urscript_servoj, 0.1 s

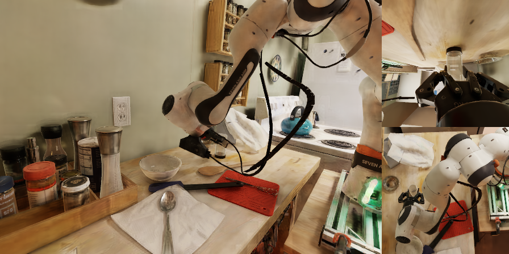R joints 25 36 5 -107 -46 97 152, 496 78 63, -10 -83 -54, 99 -12 0, 48. Camera 64 762 323, 65 -72 -23, -73 -68 5
servoj([0.4281, 0.6303, 0.0890, -1.8659, -0.8076, 1.6856, 2.6602])
rq_move(116)

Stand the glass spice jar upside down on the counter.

servoj([0.4250, 0.6350, 0.0905, -1.8674, -0.8045, 1.6938, 2.6564])
rq_move(218)
